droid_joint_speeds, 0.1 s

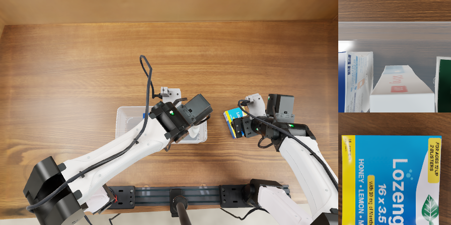R joints -6 69 34 -32 -8 -20, 254 -251 72, 40 11 -91, 26 -97 0, 95. L joints -54 93 72 -61 -22 -51, 240 33 148, 38 11 -92, 1 -99 -11, 24. Camera 61 30 788, 30 -1 -95, -1 -100 0

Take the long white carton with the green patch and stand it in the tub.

[-0.01, 0.13, -0.15, 0.30, 0.00, -0.01, 0.00, 0.00, 0.03, -0.15, 0.20, 0.03, -0.01, 0.78]
